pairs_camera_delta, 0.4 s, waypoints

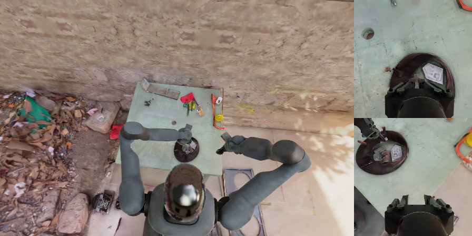R 302 239 1378, -17 31 93, 80 -51 32, 39. L 71 191 1490, 8 28 96, 93 33 -18, 10. Camera 1430, 2 -51 -86

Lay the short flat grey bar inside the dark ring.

R: position x=+0 y=+0 z=+0 rotation rx=+0.0 ry=+0.0 rz=+0.0 grip=-1 | L: position x=+11 y=+0 z=+4 rotation rx=+0.2 ry=+0.1 rz=-0.1 grip=-10
